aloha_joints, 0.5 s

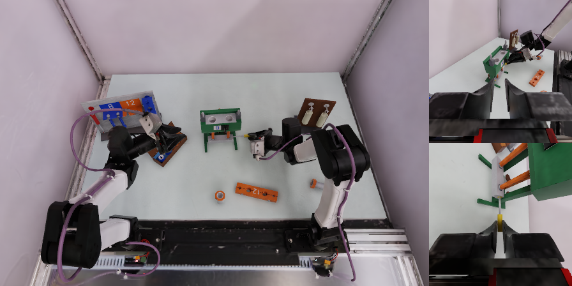R joints 13 111 40 38 -50 -82, 390 -109 48, 36 87 -35, 64 5 77, 12. L joints -5 67 25 40 53 1, 300 143 221, 53 -85 -1, -85 -53 0, 25. Camera -179 16 960, 51 2 -86, 1 -100 -1
[-0.090, 1.166, 0.432, 0.706, 0.917, 0.017, 0.29, 0.221, 1.937, 0.694, 0.658, -0.874, -1.427, 0.14]

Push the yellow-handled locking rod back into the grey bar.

[-0.090, 1.166, 0.432, 0.706, 0.917, 0.017, 0.29, 0.307, 1.959, 0.705, 0.724, -0.796, -1.350, 0.00]
